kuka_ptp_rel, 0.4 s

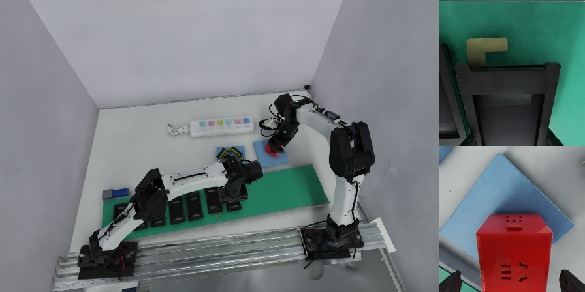R joints 17 115 89 -58 -5 -31, 383 -269 90, 7 11 -99, 75 -67 -2, 87. L joints -70 141 125 -73 0 -77, 164 -53 59, 0 -1 -100, 12 -99 1, 57. Camera -180 -6 967, 55 -1 -84, -6 -100 -3

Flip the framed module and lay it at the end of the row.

R: PTP_REL {A1 0.19, A2 1.17, A3 -1.76, A4 3.14, A5 0.35, A6 0.57}
R: GRIP(87.1)
L: PTP_REL {A1 0.01, A2 1.20, A3 0.41, A4 0.03, A5 0.04, A6 -0.12}
L: GRIP(40.9)
